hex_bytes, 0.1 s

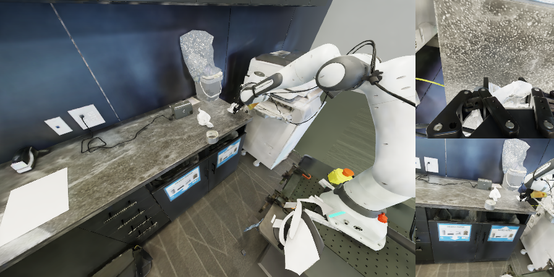R 232 588 911, -21 94 28, -68 7 -73, 50. Camera 637, 0 70 71, 100 0 0

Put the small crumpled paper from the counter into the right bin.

7FB8007FA800800800A2D
